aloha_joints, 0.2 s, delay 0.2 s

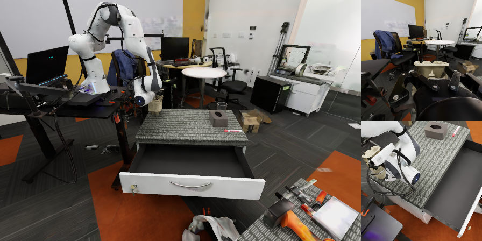R joints -9 49 -8 -123 74 90 8, 408 129 208, -2 99 -11, 100 1 -6, 88. Camera 817 -1062 598, -15 87 -47, 99 17 0
[-0.164, 0.852, -0.146, -2.155, 1.288, 1.574, 0.135, 1.00]

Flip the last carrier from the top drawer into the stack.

[-0.176, 0.870, -0.194, -2.095, 1.200, 1.538, 0.176, 1.00]
